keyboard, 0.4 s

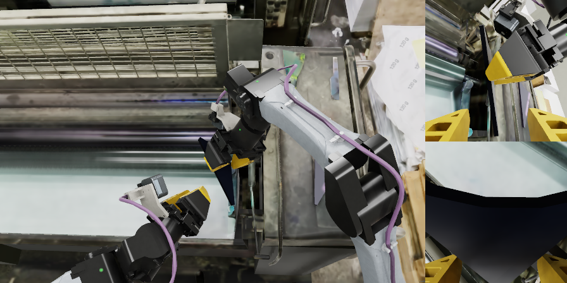R -35 752 302, -50 80 -33, 74 59 32, 56. L -95 699 220, 45 34 83, 70 -71 -8, 43. Camera 854, -7 90 43, 100 8 0

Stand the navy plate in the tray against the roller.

R> a12 f2 s1 k1 e1 j2 x40 L> d10 f7 w10 l1
